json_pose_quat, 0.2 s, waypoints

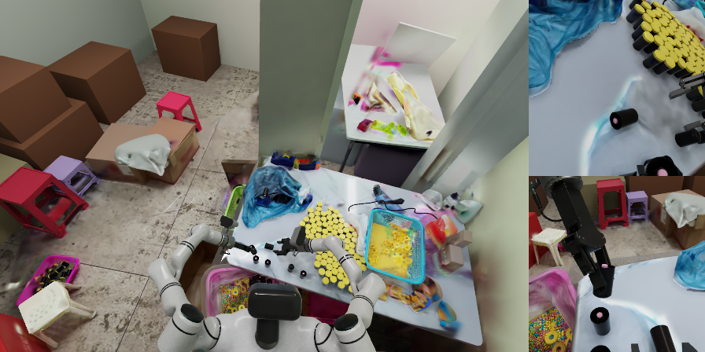R 428 -52 102, 22 70 -68, 94 -33 -4, 49. L 403 79 110, 11 -68 -73, -53 -66 53, 28. Camera -114 29 1328, 63 1 -78, 5 -100 3
{"right": {"position": [0.428, -0.052, 0.102], "rotation": [0.244, -0.753, -0.523, -0.315], "gripper": 0.049}, "left": {"position": [0.403, 0.079, 0.110], "rotation": [0.336, 0.898, -0.240, 0.153], "gripper": 0.028}}

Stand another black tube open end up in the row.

{"right": {"position": [0.441, -0.055, 0.096], "rotation": [0.166, -0.754, -0.576, -0.269], "gripper": 0.050}, "left": {"position": [0.401, 0.099, 0.098], "rotation": [0.270, 0.866, -0.378, 0.184], "gripper": 0.000}}
